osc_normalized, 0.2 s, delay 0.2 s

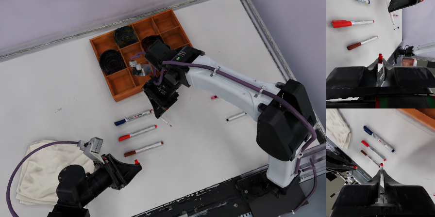R 325 -37 84, -8 52 -85, 44 -75 -50, 8. L 186 84 83, 34 -81 -47, -21 -56 80, 12. Camera 152 4 755, 26 -9 -96, -34 -94 0

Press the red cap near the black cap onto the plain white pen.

[0.000, 0.000, 0.000, 0.000, 0.000, 0.000, 1.00, -0.007, -0.136, -0.028, -0.073, 0.047, 0.079, 1.00]
